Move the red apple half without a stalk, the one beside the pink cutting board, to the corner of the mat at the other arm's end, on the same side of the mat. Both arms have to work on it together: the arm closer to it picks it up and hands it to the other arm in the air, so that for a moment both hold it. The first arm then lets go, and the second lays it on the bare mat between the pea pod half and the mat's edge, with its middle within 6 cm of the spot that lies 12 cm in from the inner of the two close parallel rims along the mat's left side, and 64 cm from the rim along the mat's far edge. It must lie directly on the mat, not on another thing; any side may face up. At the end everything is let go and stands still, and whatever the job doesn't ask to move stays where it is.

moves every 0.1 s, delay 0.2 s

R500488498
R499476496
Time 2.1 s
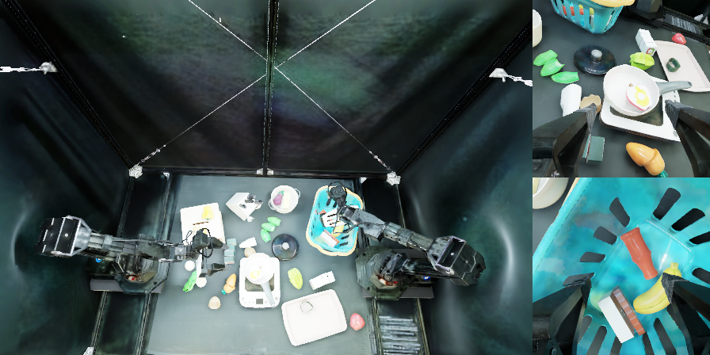C563 R571789352479592534595510530068 L475773307593536503514471406068

R496455488500496499500
R493440480499490498500
R491440465498484496500
R490445455497481494500
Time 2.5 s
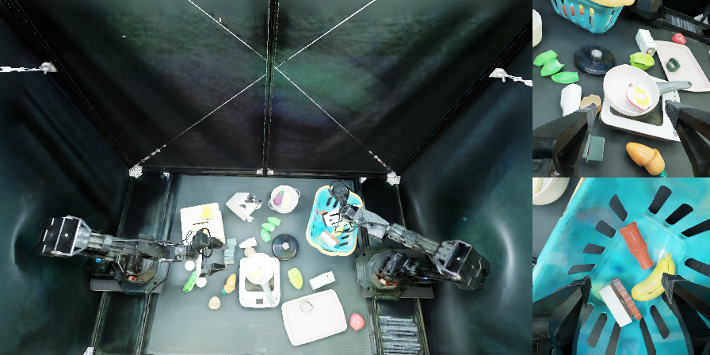C563 R572778349481593531594508533068 L475773307593536503515471406068

R489461453497482494500
R490474456497484495500
R491482459497486496500
R493486472499491498500
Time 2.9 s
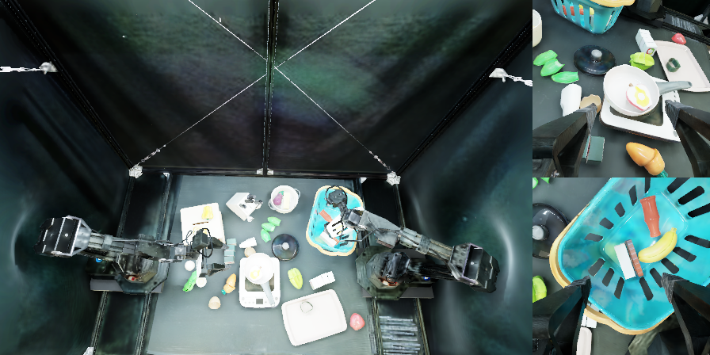C563 R569765331484596522585502553068 L475773307593536503515471406068

R493490471499491498500
R493493466498490497500
R492494459498487496500
R493495469498490498500
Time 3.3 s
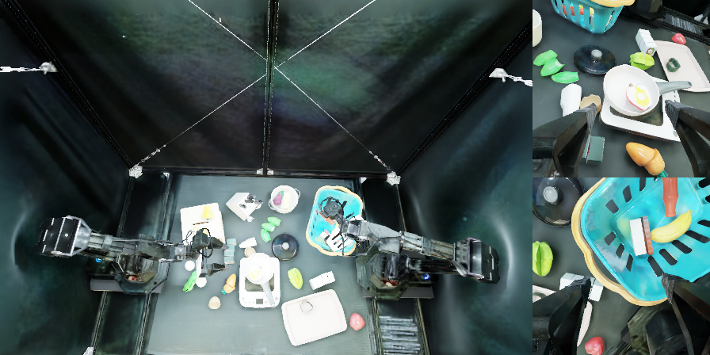C563 R568764321487597518579499561068 L475773307593536503515471406068

R495497470498490498500
R497498466498490497500
R497500458497488496500
R497499468498490497500
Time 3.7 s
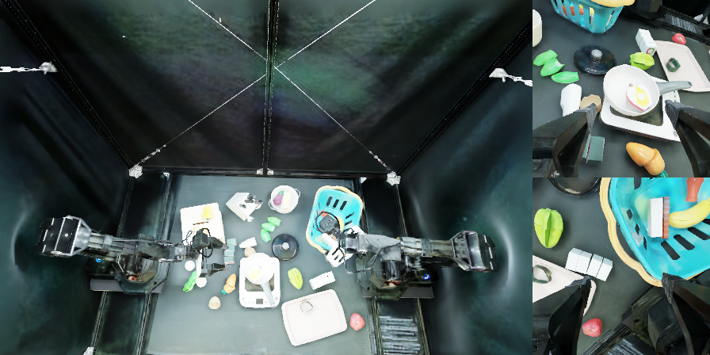C563 R567764310490599514571497571068 L475773307593536503515471406068

R500500469498491497500
R502501466498490497500
R504503459497487496500
R503501468497490497500
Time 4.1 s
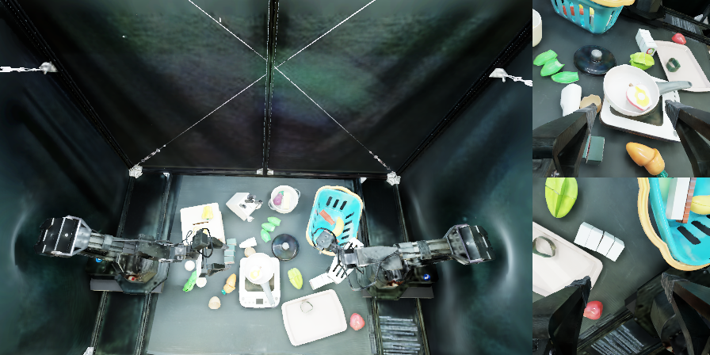C563 R568766296494599509559496580068 L475773307593536503515471406068

R506503470497491497500
R509505468497490496500
R513507462497488496500
R511507471498491497500
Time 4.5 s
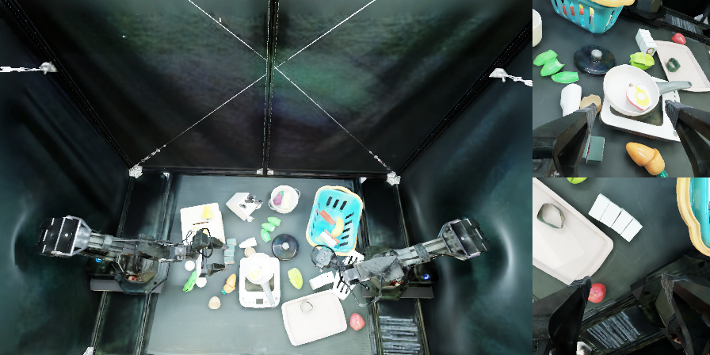C563 R571768285498600505549496587068 L475773307593536503515471406068

R513510473498490496500
R517514472498489495500
R520515467497488495500
R516512474497491496500
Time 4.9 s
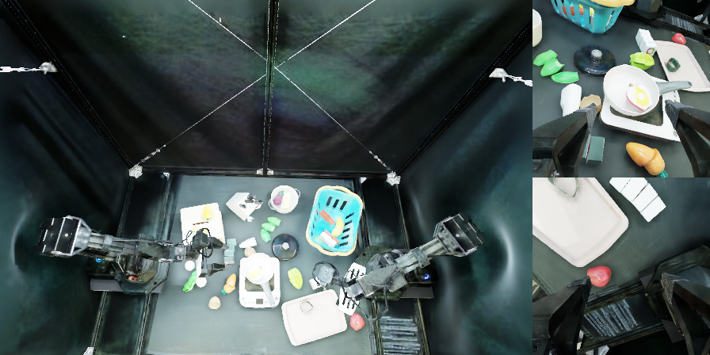C563 R575771276502600503539496592068 L475773307593536503515471406068

R516516477498491496500
R517520477498490495500
R520525473497487494500
R515518480497490496500
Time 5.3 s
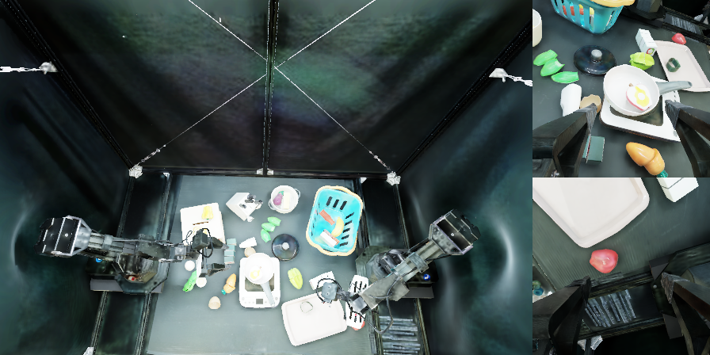C563 R580777267508600501528497596068 L475773307593536503515471406068

R514521484498492497500
R514524486498493497500
R514525487498493497500
R513521489499494498500
